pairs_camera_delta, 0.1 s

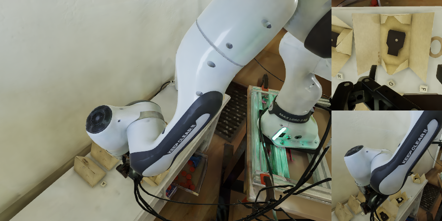R -94 192 695, 15 50 85, -58 74 -33, 88. Camera 764, 0 -66 -75

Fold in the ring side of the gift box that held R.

position x=-6 y=+12 z=+20 rotation rx=-0.2 ry=+0.0 rz=-0.1 grip=+1
